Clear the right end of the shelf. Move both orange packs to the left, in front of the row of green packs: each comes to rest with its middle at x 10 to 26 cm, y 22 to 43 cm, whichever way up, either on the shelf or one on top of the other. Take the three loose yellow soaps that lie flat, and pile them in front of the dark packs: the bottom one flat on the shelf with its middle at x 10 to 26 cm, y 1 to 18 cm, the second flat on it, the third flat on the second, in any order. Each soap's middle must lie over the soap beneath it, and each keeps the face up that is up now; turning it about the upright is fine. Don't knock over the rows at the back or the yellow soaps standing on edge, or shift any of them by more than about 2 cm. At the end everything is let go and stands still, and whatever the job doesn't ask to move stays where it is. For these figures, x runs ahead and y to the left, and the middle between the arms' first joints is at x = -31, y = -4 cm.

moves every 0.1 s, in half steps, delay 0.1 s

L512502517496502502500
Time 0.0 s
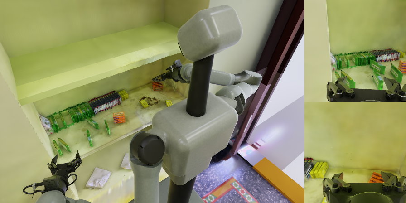C541 R508692527445556562576501565090e639665477 L402694384480530593598499522089e495712299

L522506534493504503500
L534504553492508501500e498470466
L539504559491510500500e485458452
L544506560488516499500
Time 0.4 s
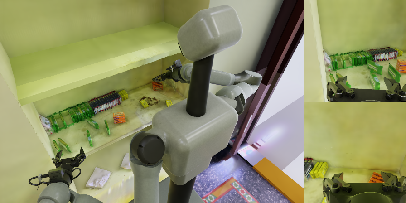C541 R508692527445556562576501565090e639665477 L407695393483535592598500518089e493709296

L540502561488516499500
L536500563489516500500e449466472
L539498564491516500500e443460470
L542504560488514499500
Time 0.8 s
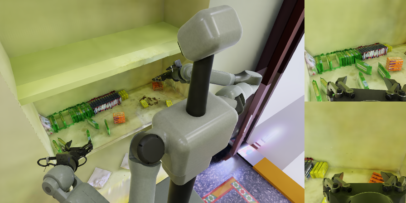C541 R508692527445556562576501565090e639665477 L415695405493541591600500507089e484702290

L539502559491512500500
L538500562492510501500e438452477
L536502563492508501500e428420460
L543512558489508500500
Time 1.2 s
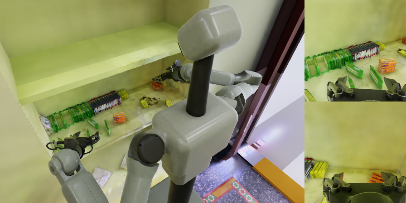C541 R508692527445556562576501565090e639665477 L421695418499547588600501501089e471693287

L545514557491506500500
L545514557491502500500e423418490
L544516555489500500500e417414499
L547520553489500500500
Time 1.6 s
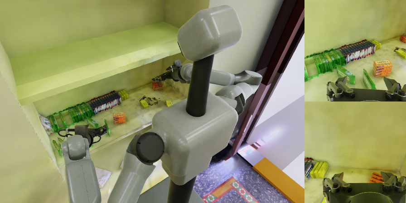C541 R508692527445556562576501565090e639665477 L429697430499552585600501501089e455677285

L549520553489498500500
L549520553489494500500e411434541
L548520551489492500500
L551524547489492500500
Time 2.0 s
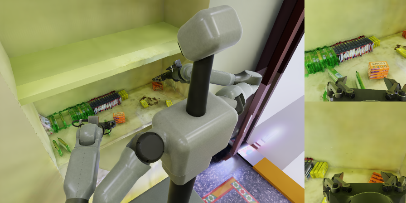C541 R508692527445556562576501565090e639665477 L437702441494558581600500507089e437662293

L549524546489492500500
L534518527494496501500e435410566
L523518518494498501500
L523522523493494499500
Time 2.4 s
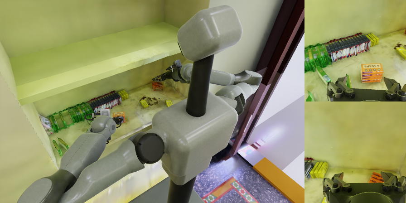C541 R508692527445556562576501565090e639665477 L444705448491562578599500512089e421644308

L523520523494496501500
L517518514494498501500e475452563
L510514513
L508512514
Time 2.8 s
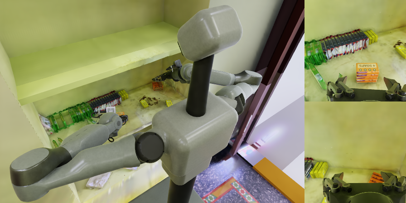C541 R508692527445556562576501565090e639665477 L448708452489565575599501514089e415632321

L507512510497498499500
L505510507
L503506507
L503508507498500501500
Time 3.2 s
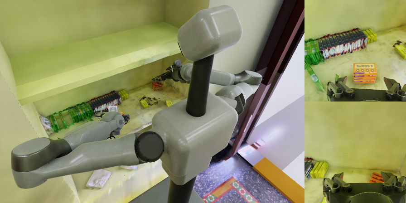C541 R508692527445556562576501565090e639665477 L450710454489566575599500515089e413628328

L501506508
L501506508498498501500
L500506504
hold
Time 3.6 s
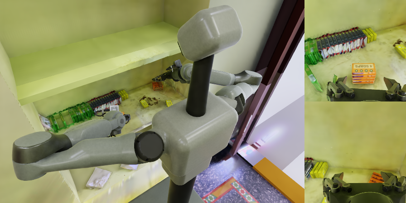C541 R508692527445556562576501565090e639665477 L450711455488566574599501515089e412626332

hold
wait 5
L496512517499498498500
L490524533497496499500
L484536544496494502500
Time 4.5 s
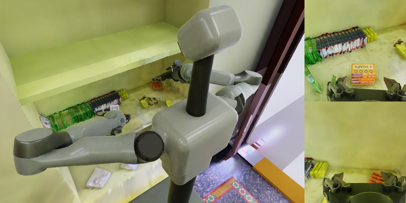C541 R508692527445556562576501565090e639665477 L449713458487567573599500517089e411625339

L485544550
L489544544498498501492
L488542538499498498492
L494524522499500498460
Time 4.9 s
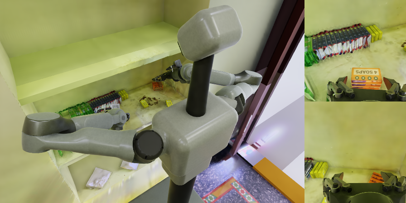C541 R508692527445556562576501565090e639665477 L447722468486568572598501519083e410624352

L496508506500500500460
L500500500500500500460
L502500499500500500460
L502500499500500500460
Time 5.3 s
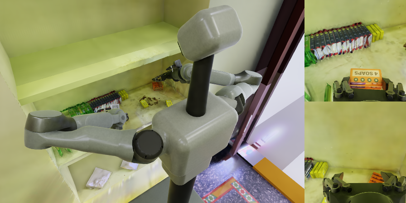C541 R508692527445556562576501565090e639665477 L447723469486568572598501519070e410624355

L502500499500500500460
L497480497
L491460495
L487438495
